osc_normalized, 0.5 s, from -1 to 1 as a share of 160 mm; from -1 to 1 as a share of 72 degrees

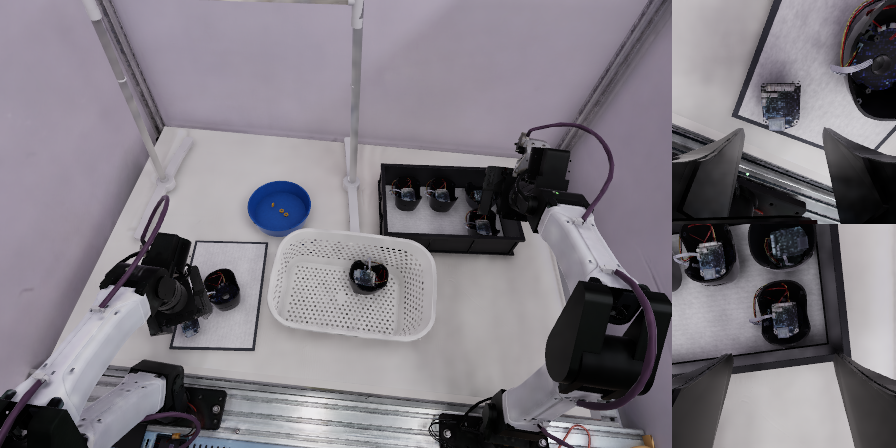R 438 -333 168, 72 -5 -69, -6 -100 0, 78. L 156 312 66, 28 16 -95, 49 -87 0, 65. Camera -128 1 874, 56 3 -83, 9 -100 3

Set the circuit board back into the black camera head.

[0.000, 0.000, 0.000, 0.000, 0.000, 0.000, -0.78, 0.001, 0.005, -0.006, -0.001, 0.001, -0.003, -0.47]
